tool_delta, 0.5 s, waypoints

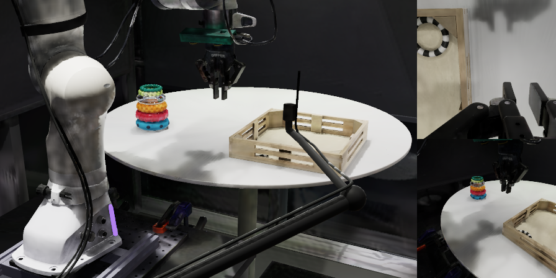R 30 363 1411, 1 100 -2, -88 2 47, 20. Camera 503, 0 32 95, 100 0 0

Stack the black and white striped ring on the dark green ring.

R530359545497499497499
